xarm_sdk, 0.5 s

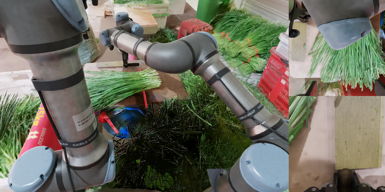R 775 129 19, 0 -1 -100, 100 3 0, 25. L 590 279 308, 1 -8 -100, -99 -15 0, 88. Camera -188 23 658, 72 -1 -69, -1 -100 0
right.set_servo_cartesian([775.4, 129.0, 19.4, -179.8, 0.3, 91.9])
right.set_gripper_position(247)
left.set_servo_cartesian([590.0, 278.7, 307.7, -180.0, -4.5, -81.6])
left.set_gripper_position(850)

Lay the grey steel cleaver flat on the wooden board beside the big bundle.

right.set_servo_cartesian([755.9, 101.4, 83.5, -179.7, 0.4, 91.9])
right.set_gripper_position(762)
left.set_servo_cartesian([590.0, 278.6, 307.6, -180.0, -4.5, -81.6])
left.set_gripper_position(848)
